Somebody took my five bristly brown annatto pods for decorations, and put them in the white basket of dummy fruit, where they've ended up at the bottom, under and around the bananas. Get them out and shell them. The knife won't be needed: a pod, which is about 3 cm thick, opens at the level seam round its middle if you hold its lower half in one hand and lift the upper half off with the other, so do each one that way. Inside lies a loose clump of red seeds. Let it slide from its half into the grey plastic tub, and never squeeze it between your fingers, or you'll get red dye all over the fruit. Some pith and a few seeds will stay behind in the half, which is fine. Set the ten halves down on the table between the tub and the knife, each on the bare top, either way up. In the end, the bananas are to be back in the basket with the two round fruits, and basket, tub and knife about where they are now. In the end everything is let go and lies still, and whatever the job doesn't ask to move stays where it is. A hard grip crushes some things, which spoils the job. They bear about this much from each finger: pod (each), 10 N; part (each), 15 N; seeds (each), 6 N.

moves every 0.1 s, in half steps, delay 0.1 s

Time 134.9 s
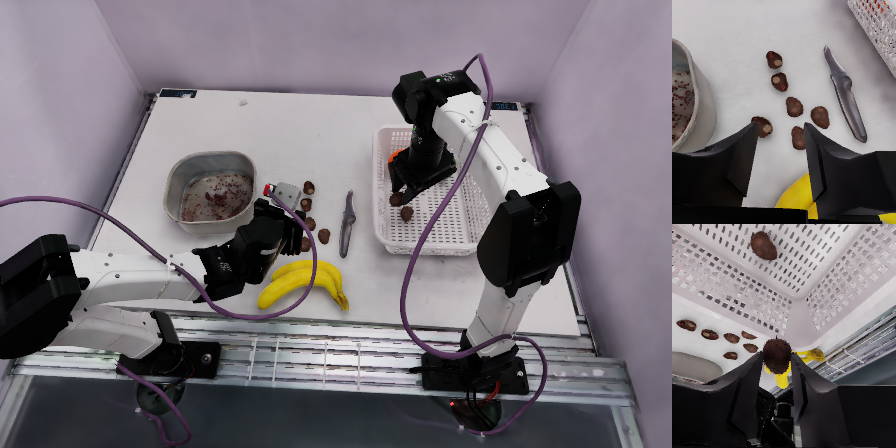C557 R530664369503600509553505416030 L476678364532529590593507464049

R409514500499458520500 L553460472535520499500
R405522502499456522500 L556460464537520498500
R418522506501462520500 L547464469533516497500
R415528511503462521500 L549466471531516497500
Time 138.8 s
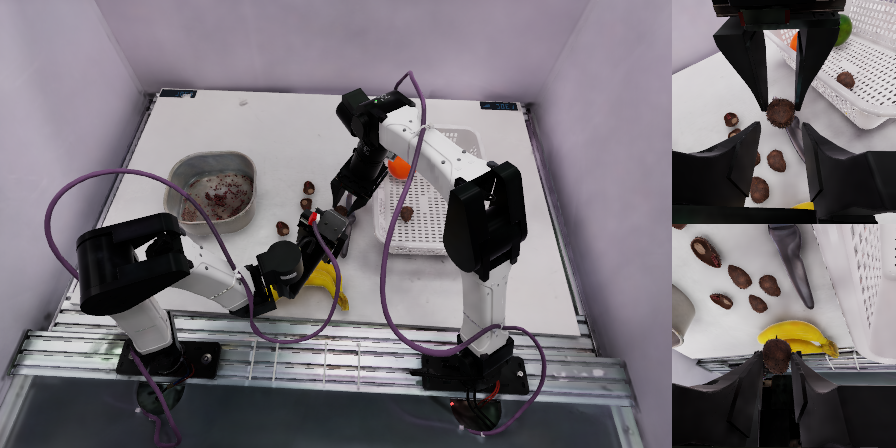C557 R502675369478597502583520448030 L499675363553502585583522448045

L508504511
L508504511
L507504509
L505502507
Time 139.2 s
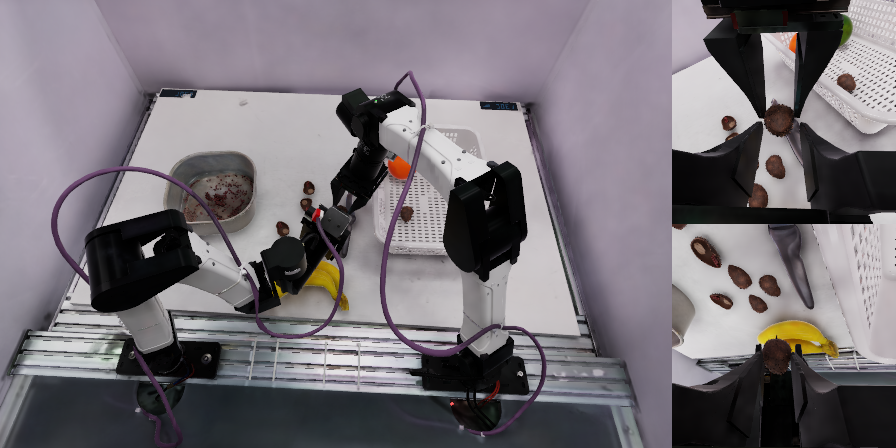C557 R502675369478597502583520448030 L500676365553502585583522448041

L503500507
L501498504
hold
hold
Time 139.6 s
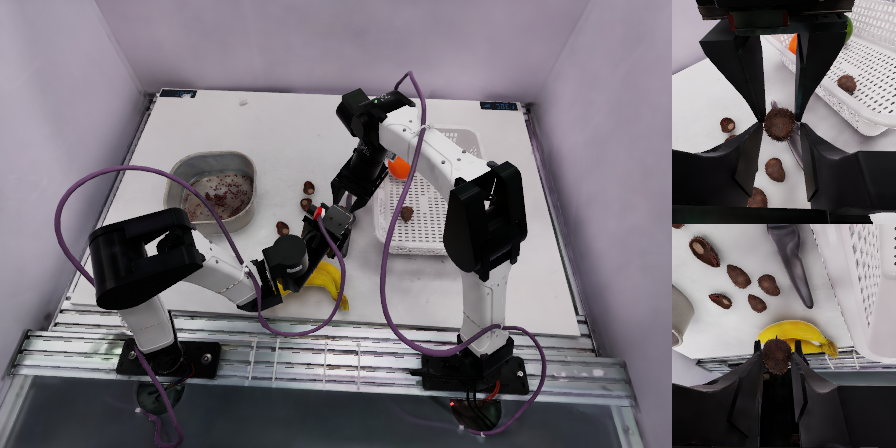C557 R502675368478598502583520447030 L501676366553502585582522448041

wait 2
L500500500500500500495
L500500500500500500495
L500502500500500500494
L500502498500500500494
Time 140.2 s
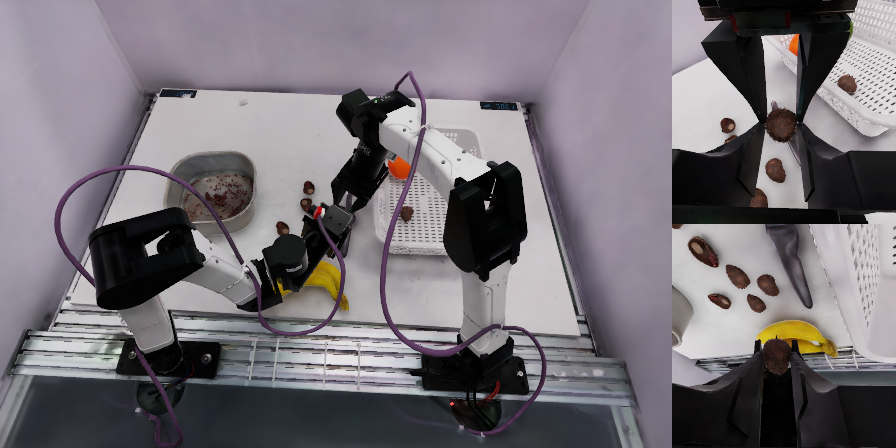C557 R502675368478598502583519447030 L501676367553502585582522448036

L500502498500500500494
L500500498500500500494
L500500498500500500495
L500500498500500500495
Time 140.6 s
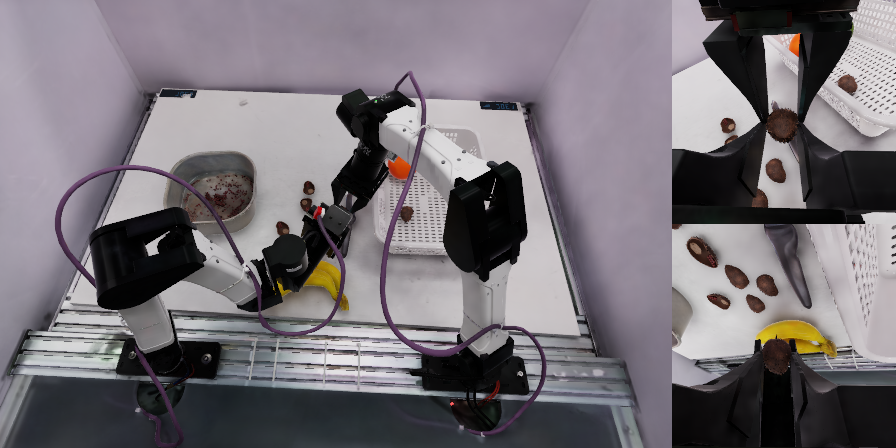C557 R502675368479598502583519447030 L501676367553502585582522448034

L500500498500500500507
hold
hold
hold
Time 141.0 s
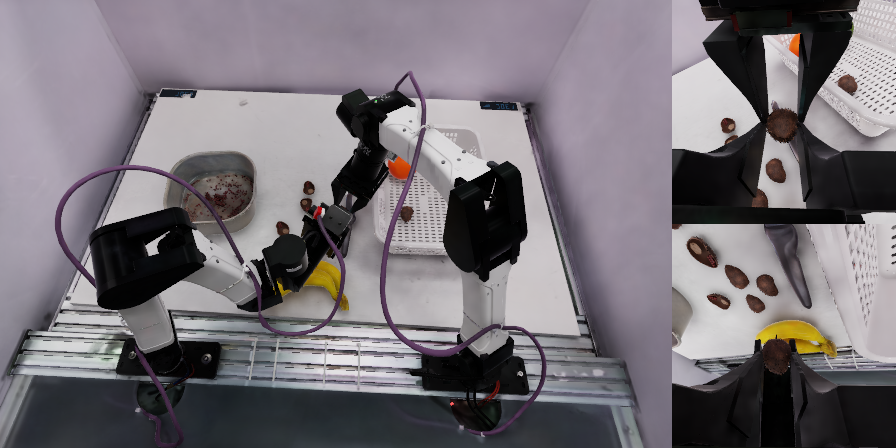C557 R502675368479598502583519447030 L501676367553502585582522448034

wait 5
L498500500500498500514
L498500500500498500508
L498500500500498500505
hold
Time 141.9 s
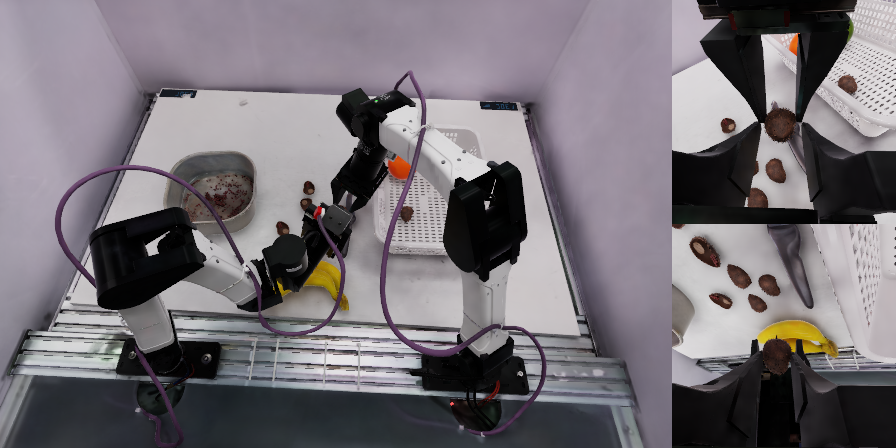C557 R502675369478597502583520448030 L501676367553502585582522448043

hold
hold
hold
hold
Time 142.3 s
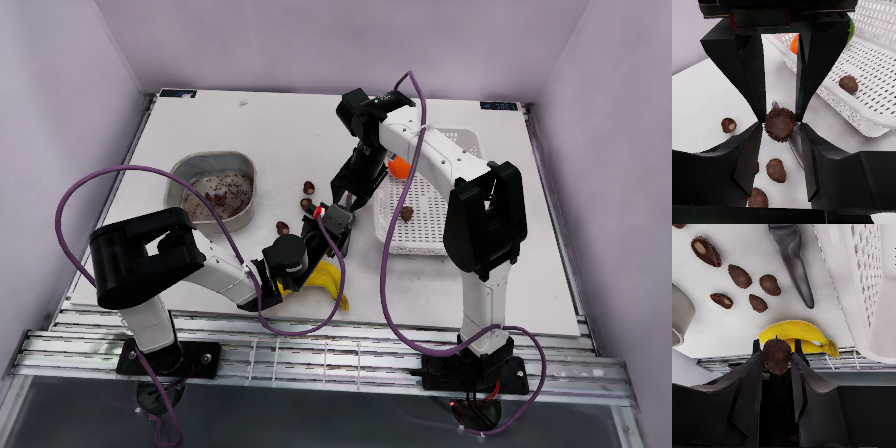C557 R502675369478597502583520448030 L500676367553502585583522448042

L499500496
L499500494
L497500491
L499502494
